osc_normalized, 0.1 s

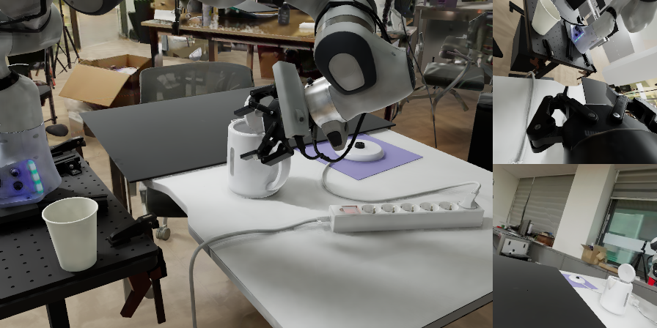R 358 -291 172, -51 72 -47, 23 64 73, 88. Camera -125 -1071 525, 49 77 -41, 84 -54 0

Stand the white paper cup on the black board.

[-0.086, -0.009, -0.021, -0.080, 0.060, 0.049, -1.00]
